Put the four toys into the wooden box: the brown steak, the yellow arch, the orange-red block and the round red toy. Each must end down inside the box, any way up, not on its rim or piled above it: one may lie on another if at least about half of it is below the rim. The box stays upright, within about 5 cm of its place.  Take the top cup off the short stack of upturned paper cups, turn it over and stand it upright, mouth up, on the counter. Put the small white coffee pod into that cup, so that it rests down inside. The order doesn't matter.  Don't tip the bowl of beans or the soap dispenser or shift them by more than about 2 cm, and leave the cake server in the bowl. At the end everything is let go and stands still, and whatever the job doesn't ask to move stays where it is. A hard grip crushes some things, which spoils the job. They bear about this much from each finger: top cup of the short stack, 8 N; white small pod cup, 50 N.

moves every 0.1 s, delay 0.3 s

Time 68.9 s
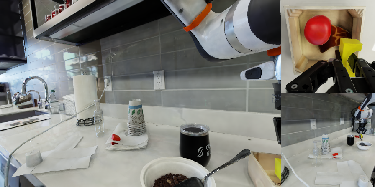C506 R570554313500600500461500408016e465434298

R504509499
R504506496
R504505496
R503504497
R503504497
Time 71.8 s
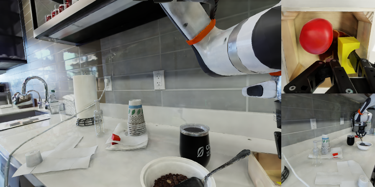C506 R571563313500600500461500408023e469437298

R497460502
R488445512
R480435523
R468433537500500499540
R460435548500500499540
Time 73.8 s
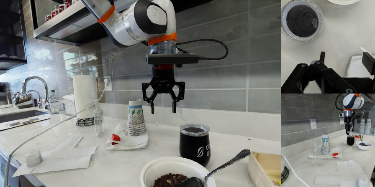C506 R515535365497600497400497501065e433421296

R426520544503553497500
R427520544504553497500
R434518540504549498500
R440517537504545499500
R451516531504537500500
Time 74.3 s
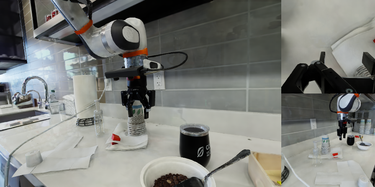C506 R492541381499600497421501561065e429421298

R459516527503531500500
R471514519503522500500
R480511514503516500500
R489507509503510500500
R495505505503505500500
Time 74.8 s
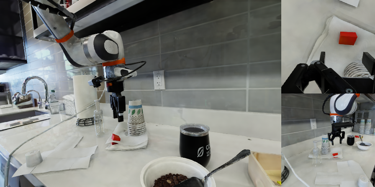C506 R472546393500600497459502591065e427421301

R497504504503503500500
R497503503503502500500
R497503503
R497503503
R497503501
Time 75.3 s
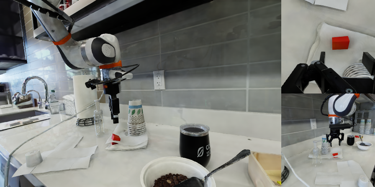C506 R468547395500600498469502595065e427422302

R497503499
R498502498
R499501498
hold
hold
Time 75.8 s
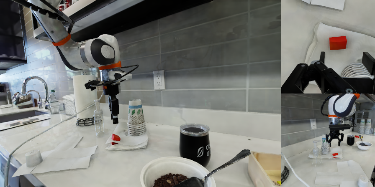C506 R468548397500600500470500595065e427422302

R500498499
R500498499
R500498499
R500498499
R500498499
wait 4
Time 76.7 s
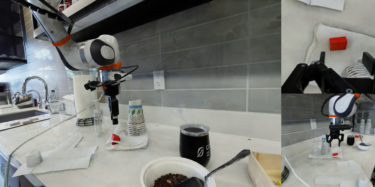C506 R468548396500600501470499596065e427422302

hold
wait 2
R499504499499496500500
R497509499499494500500
R497522499499493500500
R498535500500494500500
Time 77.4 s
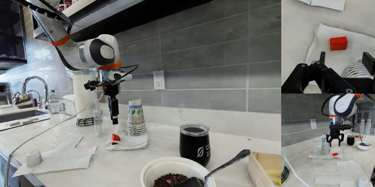C506 R468548396500600501470499595065e427422302

R500542501500496500500
R501546503
R503541504
R505536505
R505528505
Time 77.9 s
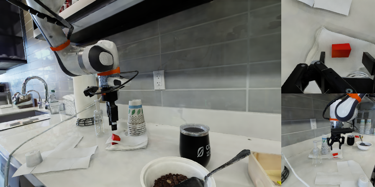C506 R466555394499600501464499593064e429422304

R505522505
R504515506
R504510506
R504507506
R504506506
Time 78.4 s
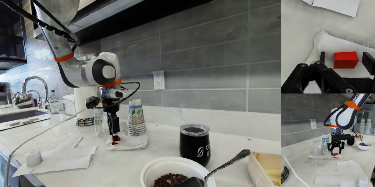C506 R466565394498600500462499593064e434425309

R504505505
R503505505
R502504505
R502502504
R501501503
